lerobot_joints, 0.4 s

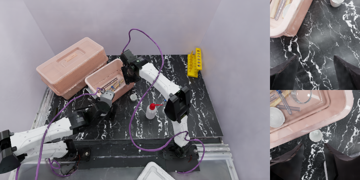R joints 38 116 116 -62 9 18, 376 -29 175, 46 15 -88, 32 -95 0, 39. L joints -59 59 41 -23 -29 -23, 206 91 142, 75 -32 -58, -39 -92 0, 66. Camera -153 -28 897, 54 -3 -84, -2 -100 2
{"right_j1.pos": 38.4, "right_j2.pos": 115.9, "right_j3.pos": 115.5, "right_j4.pos": -61.8, "right_j5.pos": 9.2, "right_j6.pos": 17.8, "right_grip.pos": 42, "left_j1.pos": -59.4, "left_j2.pos": 59.3, "left_j3.pos": 41.0, "left_j4.pos": -23.0, "left_j5.pos": -28.8, "left_j6.pos": -23.4, "left_grip.pos": 72}

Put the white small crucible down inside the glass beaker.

{"right_j1.pos": 34.2, "right_j2.pos": 107.6, "right_j3.pos": 107.1, "right_j4.pos": -64.6, "right_j5.pos": 14.9, "right_j6.pos": 30.4, "right_grip.pos": 42, "left_j1.pos": -60.1, "left_j2.pos": 70.0, "left_j3.pos": 46.6, "left_j4.pos": -20.1, "left_j5.pos": -34.2, "left_j6.pos": -28.3, "left_grip.pos": 72}
